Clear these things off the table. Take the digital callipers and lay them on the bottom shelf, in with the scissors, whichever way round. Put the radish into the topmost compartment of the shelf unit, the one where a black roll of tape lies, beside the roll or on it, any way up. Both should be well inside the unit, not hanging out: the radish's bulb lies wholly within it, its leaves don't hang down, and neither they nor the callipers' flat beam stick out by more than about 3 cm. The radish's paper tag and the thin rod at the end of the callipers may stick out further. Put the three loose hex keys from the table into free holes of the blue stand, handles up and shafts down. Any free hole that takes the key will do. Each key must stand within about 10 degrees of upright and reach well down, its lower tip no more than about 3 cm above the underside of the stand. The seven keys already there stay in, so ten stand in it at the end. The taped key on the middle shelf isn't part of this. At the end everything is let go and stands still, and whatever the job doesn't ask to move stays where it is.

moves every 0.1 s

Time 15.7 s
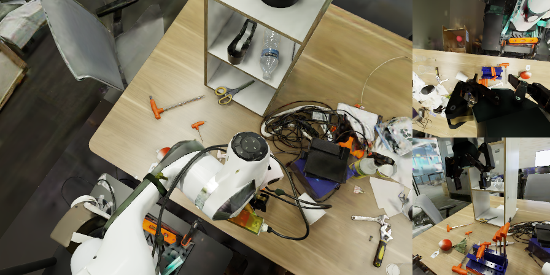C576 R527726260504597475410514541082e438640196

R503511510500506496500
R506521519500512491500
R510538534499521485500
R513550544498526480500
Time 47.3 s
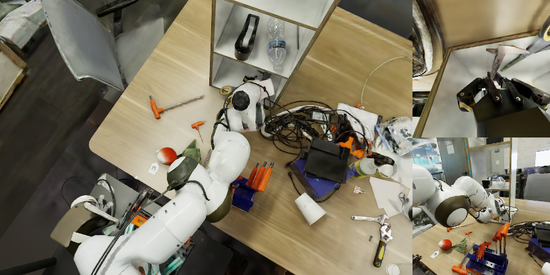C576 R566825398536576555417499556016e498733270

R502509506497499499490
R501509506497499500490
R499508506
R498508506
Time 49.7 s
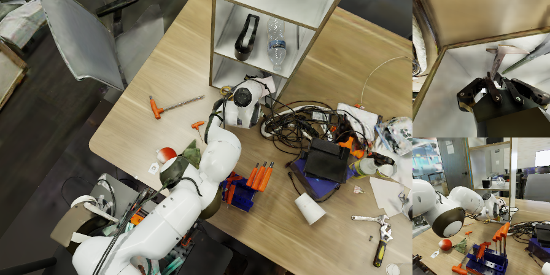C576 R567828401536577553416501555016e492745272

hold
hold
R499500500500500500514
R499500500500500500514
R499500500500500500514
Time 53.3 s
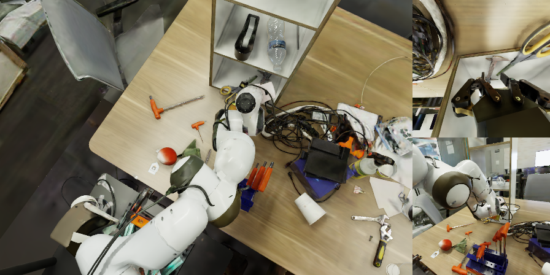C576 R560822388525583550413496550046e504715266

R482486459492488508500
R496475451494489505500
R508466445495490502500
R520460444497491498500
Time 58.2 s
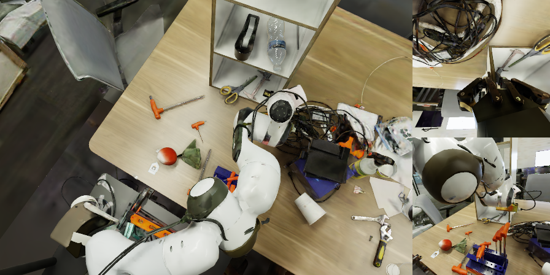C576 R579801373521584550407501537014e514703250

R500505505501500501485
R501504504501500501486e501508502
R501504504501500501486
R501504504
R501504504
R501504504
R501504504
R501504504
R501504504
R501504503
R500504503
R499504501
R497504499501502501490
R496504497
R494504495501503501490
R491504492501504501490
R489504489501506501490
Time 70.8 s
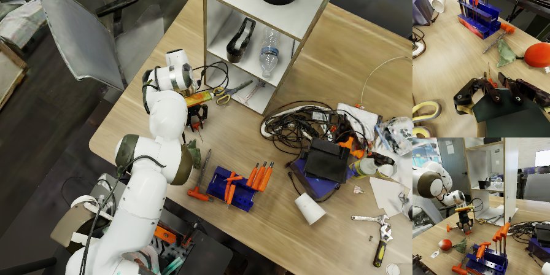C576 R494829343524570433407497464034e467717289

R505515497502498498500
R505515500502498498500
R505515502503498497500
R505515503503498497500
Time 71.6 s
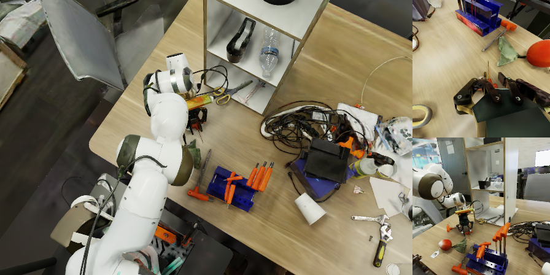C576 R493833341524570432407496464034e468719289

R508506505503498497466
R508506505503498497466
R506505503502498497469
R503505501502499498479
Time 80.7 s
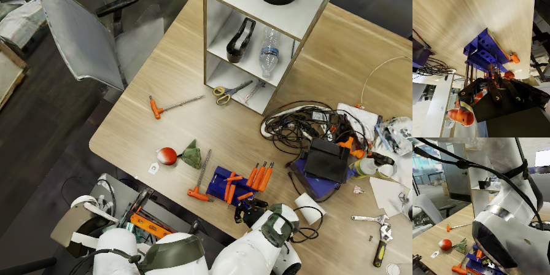C576 R538802268470573561409497459010e494654215

R500502499
hold
hold
hold
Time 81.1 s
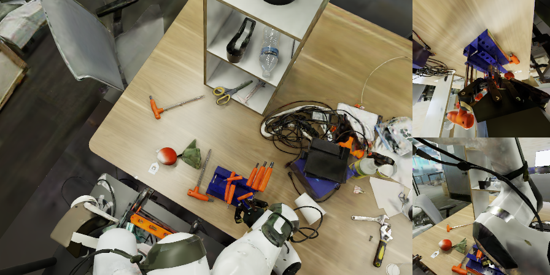C576 R538802268470574561409497459010e494655215

R499498500
R499498500
R499498500
R499498500
R499498500
R499498500
R499498500
R499498500
R499498500
R499498500
R499498500
R499498500
R499498500
R498501500
R498504500
R498507500
R498507500
R498510500
R498513500
R498515499
R499517499
R500518499
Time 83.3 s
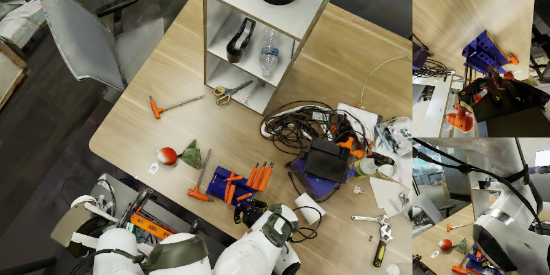C576 R537804268469573561409497458010e495656215

R501519500e515512494
R502520501e516513493
R502521501
R502520501
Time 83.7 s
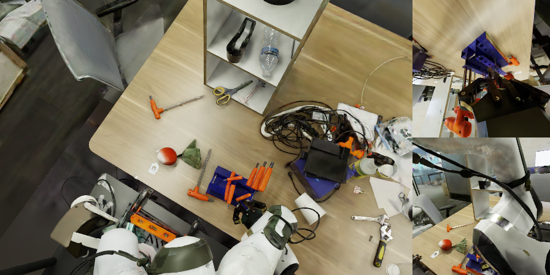C576 R537806267469573562409496459010e497657213

R503520501
R503520501
R503520501
R503519501
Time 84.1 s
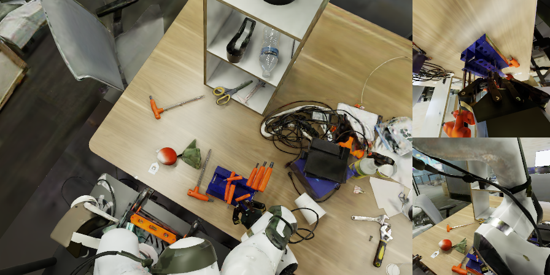C576 R536809267469573561409496459010e499659212

R503519501e514513491
R504516501e512512492
R504514501
R504512501
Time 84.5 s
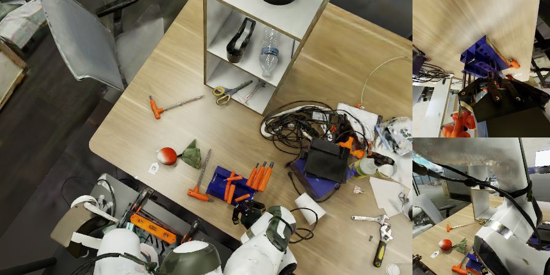C576 R536810267469572562409497458010e501660211

R504511501
R504511501
R504510501
R503509501
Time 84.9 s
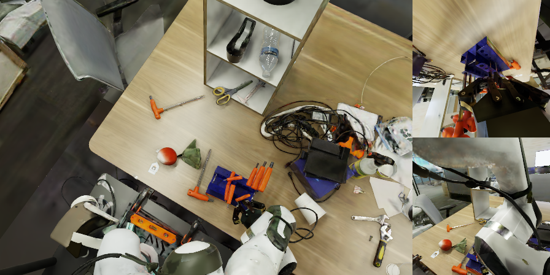C576 R537812267470573561409497459010e501661211

R502507501
R501504500
hold
hold
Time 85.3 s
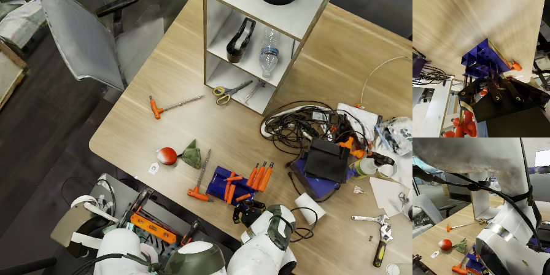C576 R538813268470573561409497459010e503662211

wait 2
R499498499
R499497499
R499496500499500502490
R499496500498500503490
R500496500497500505490
R499496501496501507490
R499497501496501507490
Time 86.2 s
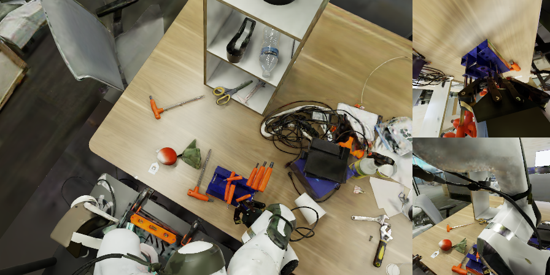C576 R538813267468574559410495458010e503662211

R499498502498502506490
R499499502499502505490e502502499
R498500502499501504490
R498501501499501504490
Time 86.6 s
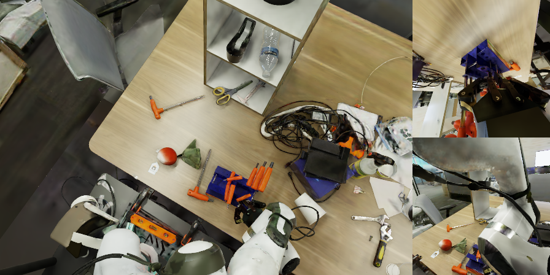C576 R538813267467575558410493458010e503662211

R498502501499502504490
R498502501500502504490
R498502501500502504490
R498502501500502504490
R498502501500502504490
R498502501500502504490
R498502501500502504490
R498502501500502504490
R498502501500502504490
R498499502500502504490
R497495502499502504490
R497495502499502504490
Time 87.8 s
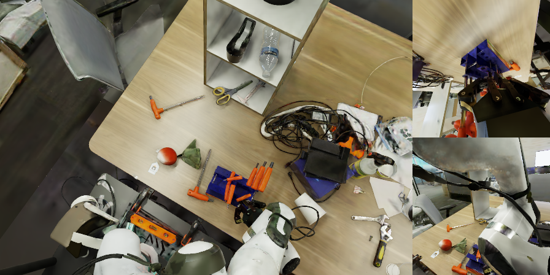C576 R538813267467575558410493458010e503662211

R497495502500502504490
R497497502500501504490
R497498502500501503490
R497499502500501504490
R497500502500501504490
R497500502500501504490
R497500502500501504490
R497500502500501504490
R497500502500502504490
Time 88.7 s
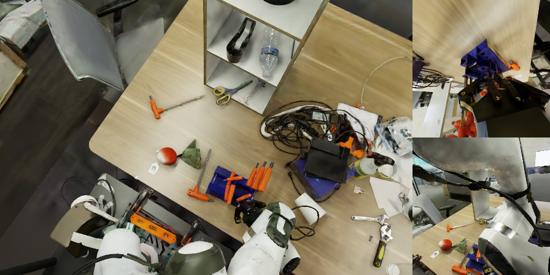C576 R538813267467574558410492458010e503662211

R497500502500501503490
R498500501
R498500500
hold
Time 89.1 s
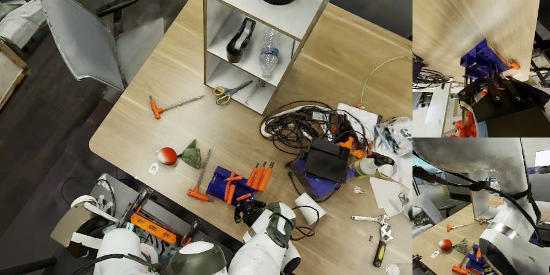C576 R537813268466574558409491459010e503663211

hold
hold
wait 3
R499500499500500500514
R500500499500500500512
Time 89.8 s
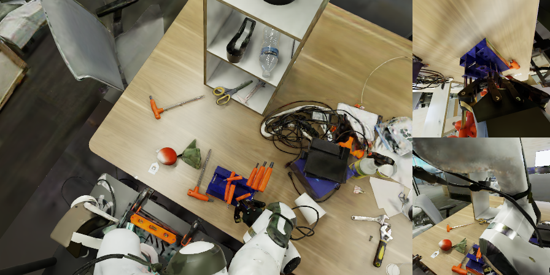C576 R537813268465573558409490459014e503663211

R500500499500500500512
hold
hold
hold
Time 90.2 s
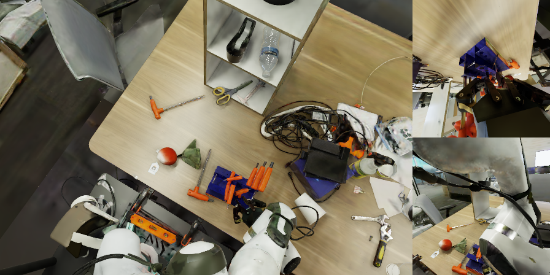C576 R537813268465573559410490459022e503663211

hold
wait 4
R505495494
R508489488
R510481490
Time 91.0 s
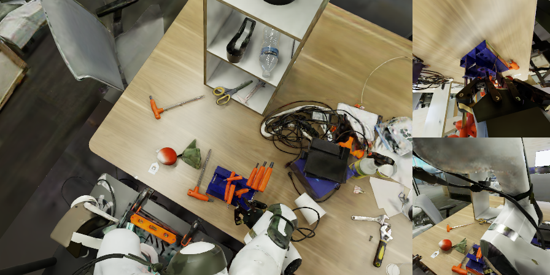C576 R538813266466574558409490459022e503662210

R509472495
R508466504500500500478
R506463509500500500478
R503469518500500500481
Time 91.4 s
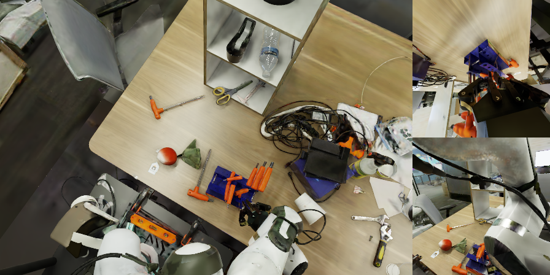C576 R542807265466574558409490460005e501660210

R500477525500500500491
R498485532
R497490536
R498499533
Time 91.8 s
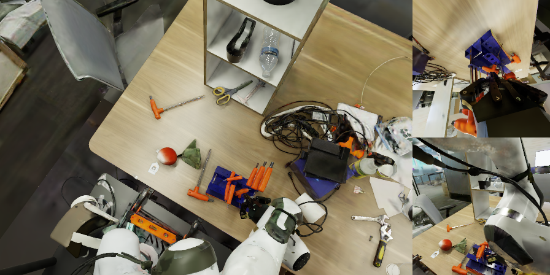C576 R541804272465574557410489458000e499659213

R499507529
R501512518
R502516510
R505511498
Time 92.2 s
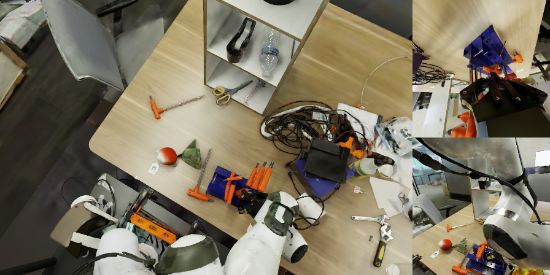C576 R540808275464574556410488458000e501661214

R507506489502502499500
R507501480502501498500
R506498475502501497500
R502496473503499498500
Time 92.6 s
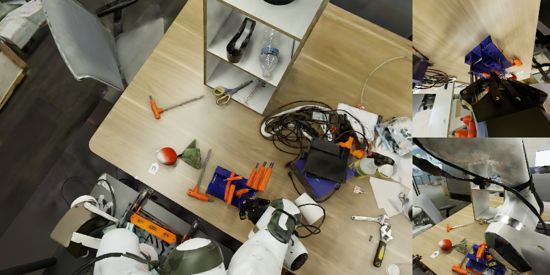C576 R542810269466575557409488461000e502662212

R496494473503498498500
R493493482503498499500
R492492491502498499500
R492491498502497499500
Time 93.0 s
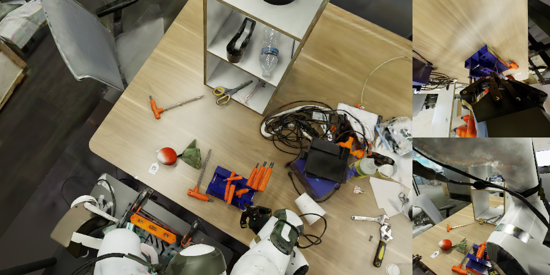C576 R542810262466574558408488462000e502662209

R493491502502497499500
R493491503502497498500
R494491503502497498500
R494491502502498498500
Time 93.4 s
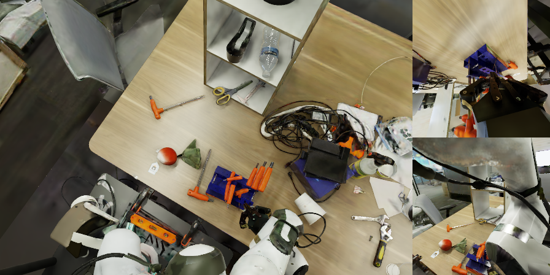C576 R541810262465574558409489460000e502661209

R496492502
R498494502
R499496502
R500499502
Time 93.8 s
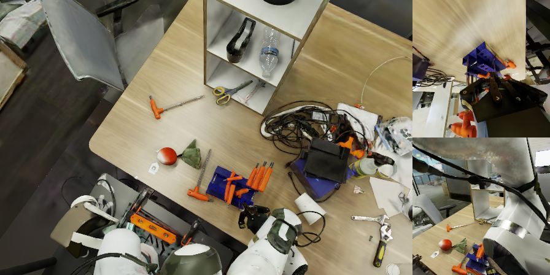C576 R540808263465574557410490458000e500660209

R501500502
R502501501
R502502501
R502502500
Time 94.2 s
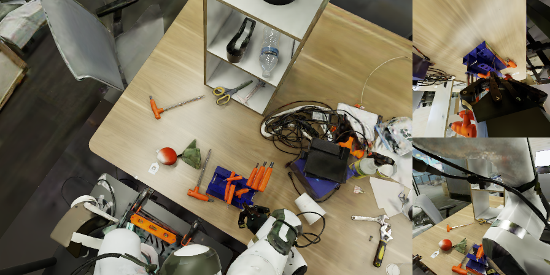C576 R540808263466574558409491459000e500660209

R501502501
R501502501
R501502501
R501502501
R501502500
R501502500
R501502500
R501502500
R502502500
R502501500
R502501500
R503501500
R503501500
R502501500
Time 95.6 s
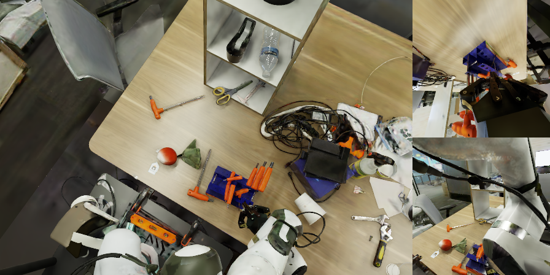C576 R540808263466573559409490459000e500660209

hold
hold
hold
R499502500494500499521
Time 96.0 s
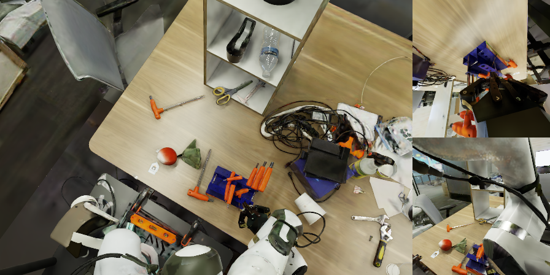C576 R541808263466574559409491459002e501660210

R498503501488501497521
R496505503481501496518
R491504504476502496509
R487501503473502496500
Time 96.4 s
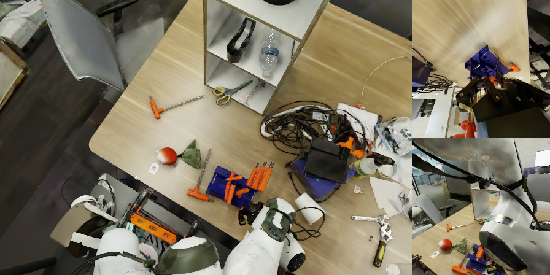C576 R542812265470582548408489462021e500659214

R487498500472502495500
R488496497473503494500
R490496494474503494500
R491495493479503495500
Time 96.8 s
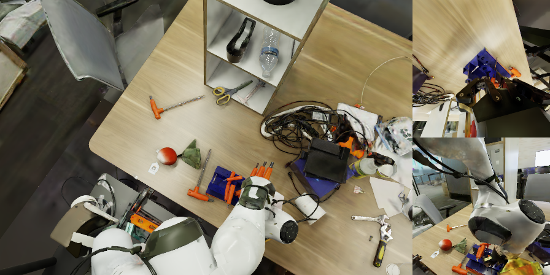C576 R540813267475593527407485465021e495657223

R493495492483503496500
R495494491488503497500
R496494490492503498500
R497494490495503498500
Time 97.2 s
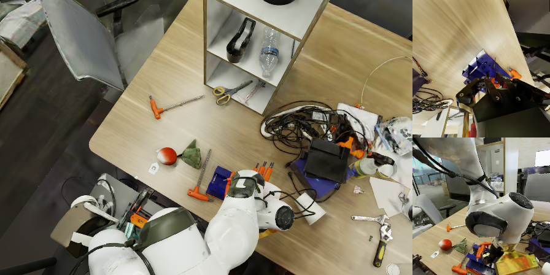C576 R539813267477595519407484468021e493656227

R497494490496502498500
R496494491496502499500
R496494492496502499500
R496494494497501499500
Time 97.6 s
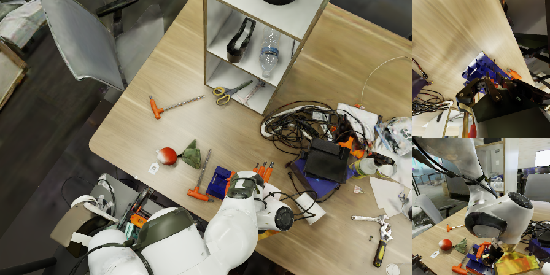C576 R539813266477596518406483469021e492656227

R497494496497501499500
R497495498
R498496499
R499498499
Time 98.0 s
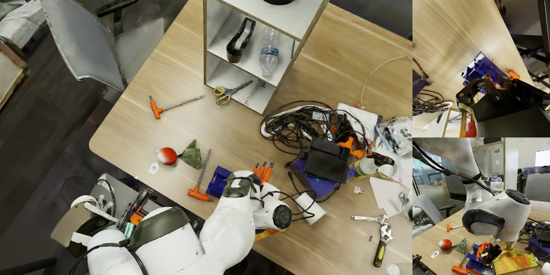C576 R538812265478596516406484470021e490654227

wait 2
R501502500
R501502501
R501502501
R501502501
R501502501
R501502501
R501502501
R501502501
R501502501
R501502501
R501502501
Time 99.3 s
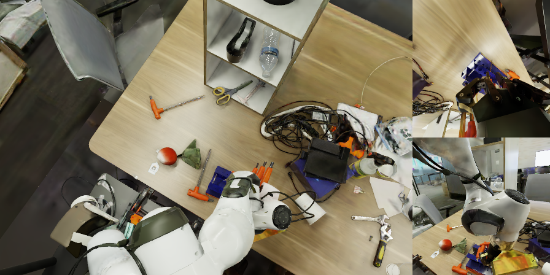C576 R538812265478596515406484470021e490654227

R501501501
R501500502
R502500502
R501500502
hold
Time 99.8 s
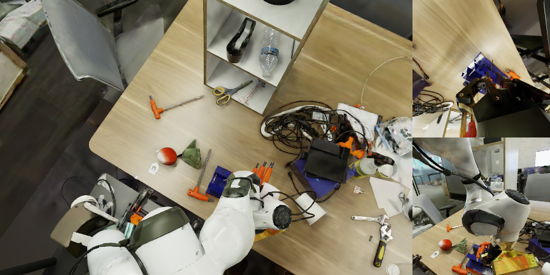C576 R538812265478596515406484470021e491654228

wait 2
R499501504
R499502507
R499502506
R499503507
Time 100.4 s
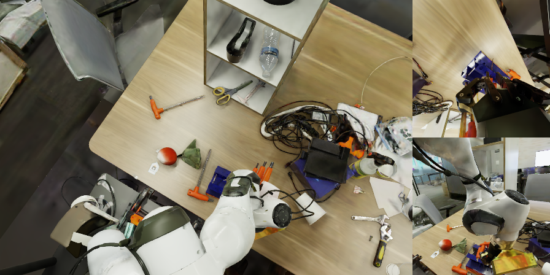C576 R538812266478596516406484470021e491655228

R499504508
R500504507
R499504507
R499504508
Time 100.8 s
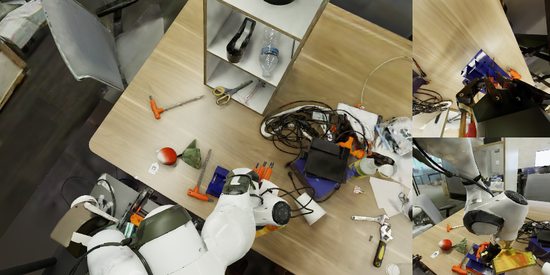C576 R538813268478596516406484469021e492655229

R499503507
R499503507
R499503505
R499503504
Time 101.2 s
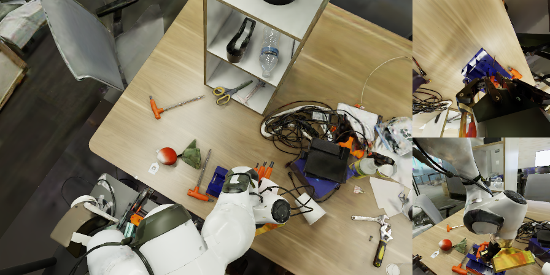C576 R538814269478596516406484469021e492656229

R499503503
R499503503
R499503502
R499503501
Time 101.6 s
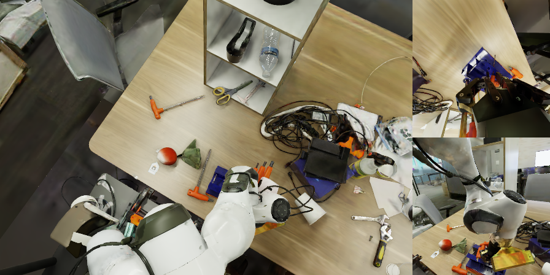C576 R538814270478596516406484470021e492656229

R499503501
R499503501
R499502501503500499500
R499502501506500498500
R498502500506500498500
R497503498505499499500
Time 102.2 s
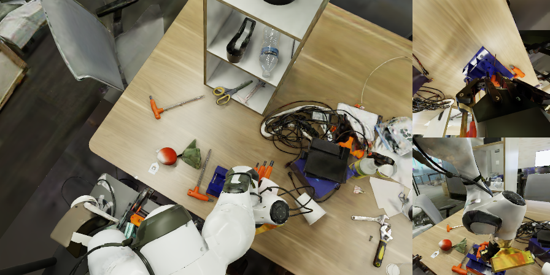C576 R538814271480596519405486471021e492656229

R497503497503499499500
R497503497
R497503497
R497502497
R497502496
R497502496
R497502496
R497502496
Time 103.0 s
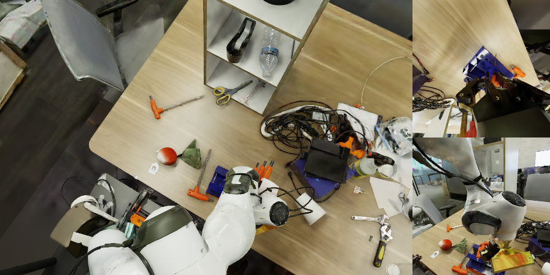C576 R538814271480596519405486471021e492656228

R497502498502498499479
R498501500502498499479
R498501500502499499482
R498501499502499500486
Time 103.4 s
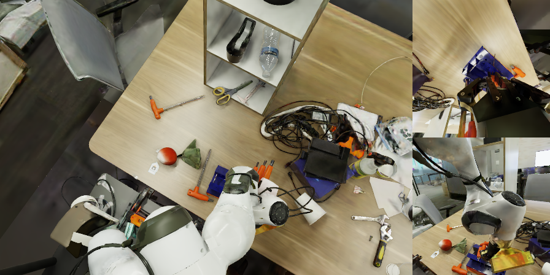C576 R538814271480596519405487471014e492656228

R498501499502499500486
R498501499502499500486
R498501499
R498501499
R498501499
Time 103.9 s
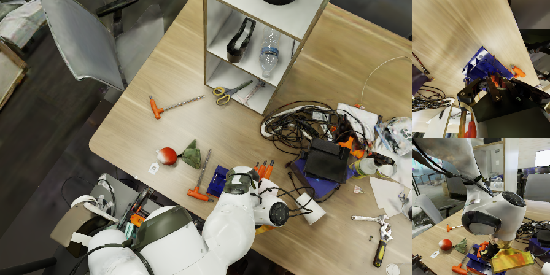C576 R538814271480596520405487471014e492656228

R498501499
R498501499
R498501499
R498501499
R498501499
R500499500503499500490
R501497502504499501490
R502496502506499501490
